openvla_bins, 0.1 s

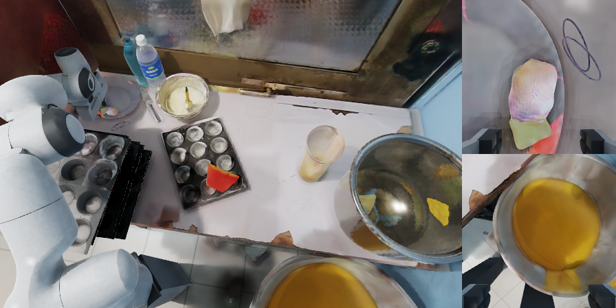R 205 428 518, 1 43 90, 63 70 -34, 78. L -549 -187 1107, 0 54 84, -4 84 -54, 64. Camera 966, 0 -42 -91

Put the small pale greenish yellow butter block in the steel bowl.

128 128 128 128 128 128 255 128 129 130 128 128 128 214
